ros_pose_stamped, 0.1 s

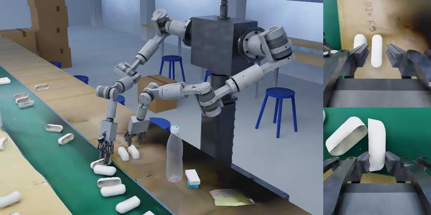R 601 -124 5, 29 15 -94, 13 -98 -12, 31. L 433 -101 69, -10 -50 -86, -98 18 1, 41. Camera 1328 1478 926, -53 -78 -34, -83 56 0
right_pose: {position: {x: 0.6009, y: -0.1242, z: 0.0046}, orientation: {x: -0.984, y: -0.056, z: -0.153, w: 0.068}}
right_gripper: {position: 0.0307}
left_pose: {position: {x: 0.4334, y: -0.1012, z: 0.0693}, orientation: {x: 0.618, y: -0.741, z: 0.165, w: 0.203}}
left_gripper: {position: 0.0411}

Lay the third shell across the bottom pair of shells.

right_pose: {position: {x: 0.6022, y: -0.1285, z: 0.0067}, orientation: {x: -0.984, y: -0.056, z: -0.153, w: 0.068}}
right_gripper: {position: 0.0248}
left_pose: {position: {x: 0.4492, y: -0.0904, z: 0.0906}, orientation: {x: 0.691, y: -0.662, z: 0.168, w: 0.236}}
left_gripper: {position: 0.0562}
